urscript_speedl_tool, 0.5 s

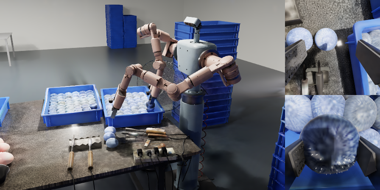R 61 771 1904, -27 96 -2, -13 -2 99, 55. L -191 700 1579, -36 92 16, -2 -18 98, 73. Camera 864, 0 34 94, 100 0 0

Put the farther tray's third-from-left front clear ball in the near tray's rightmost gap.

speedl(in_tool([-0.012, -0.003, 0.041, 0.00, 0.01, 0.01]), a=5) # right
rq_move(96) # right
speedl(in_tool([0.000, 0.000, 0.000, 0.00, 0.00, 0.00]), a=5) # left
rq_move(28) # left
